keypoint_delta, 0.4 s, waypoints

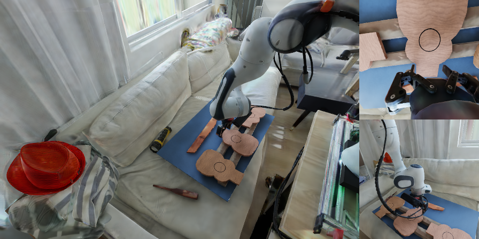R 222 764 678, 1 100 -2, -69 -1 -72, 89. Camera 856, -5 68 73, 100 7 0

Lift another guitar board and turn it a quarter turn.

R498506504499499503498500504
